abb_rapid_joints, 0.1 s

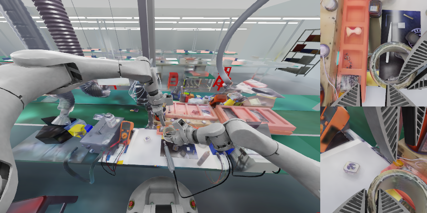R joints -46 -59 -23 -146 75 -60 -23, 416 -22 129, 48 52 -70, 73 -68 1, 16. L joints -47 33 98 -103 -49 60 -47, 486 -6 185, -1 -26 -97, -100 2 0, 37. Base. Camera 51 25 655, 80 -1 -60, 0 -100 1
T_ROB_R: MoveAbsJ [-45.6,-58.6,-22.7,-146.4,74.8,-60.1,-23.2], vmax, fine, tool0;
T_ROB_R: g_MoveTo 16.1;
T_ROB_L: MoveAbsJ [-46.7,33.3,98.5,-103.4,-49.0,60.1,-47.2], vmax, fine, tool0;
T_ROB_L: g_MoveTo 37.5;
Set_base [0.0,0.0,0.0];

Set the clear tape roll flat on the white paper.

T_ROB_R: MoveAbsJ [-44.8,-58.9,-24.1,-146.4,75.0,-59.6,-23.3], vmax, fine, tool0;
T_ROB_R: g_MoveTo 0.0;
T_ROB_L: g_MoveTo 38.4;
Set_base [-0.2,-0.1,0.0];
